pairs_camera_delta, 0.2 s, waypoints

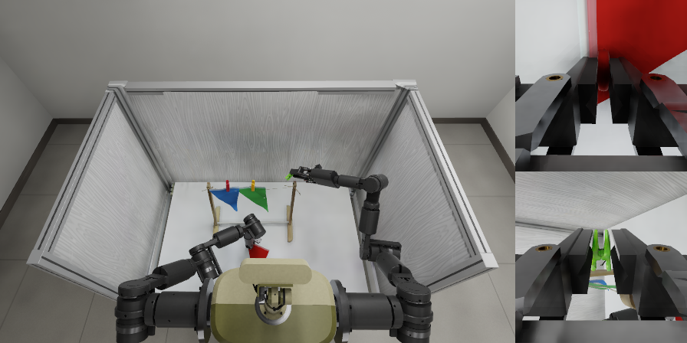R 166 9 1264, -72 -12 68, 56 49 67, 15. L -31 400 1572, 1 55 84, -41 76 -49, 8. Camera 1543, -1 -56 -83

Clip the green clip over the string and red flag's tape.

R: position x=-12 y=+1 z=-2 rotation rx=+2.8 ry=-1.2 rz=-6.4 grip=-1 | L: position x=+0 y=+0 z=+0 grip=-8
